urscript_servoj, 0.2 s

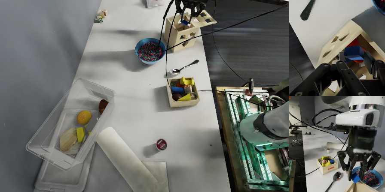R joints -28 10 -26 -108 3 118 57, 480 364 193, 3 -3 -100, 35 94 -1, 38. Camera -180 526 627, 45 5 -89, 6 -100 -2
servoj([-0.4833, 0.1658, -0.4494, -1.8837, 0.0459, 2.0521, 0.9945])
rq_move(144)

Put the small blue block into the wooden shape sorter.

servoj([-0.5308, 0.2527, -0.4597, -1.7562, 0.1173, 1.9959, 0.9504])
rq_move(255)
